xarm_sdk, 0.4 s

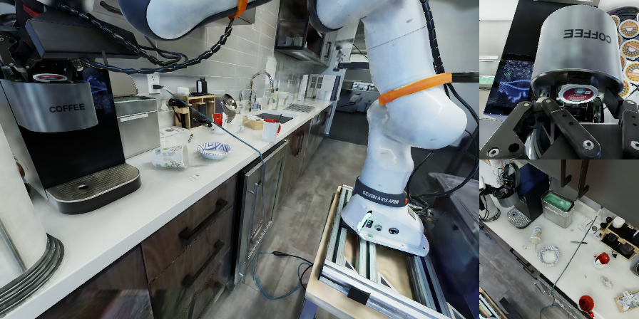R 631 500 304, 72 -3 -70, -3 100 -7, 62. Camera 103 649 334, 46 -79 -41, -84 -53 7
arm.set_servo_cartesian([631.0, 500.5, 304.5, -174.0, 45.5, -173.7])
arm.set_gripper_position(603)

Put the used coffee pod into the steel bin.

arm.set_servo_cartesian([630.0, 496.9, 305.1, -173.2, 45.5, -173.5])
arm.set_gripper_position(601)
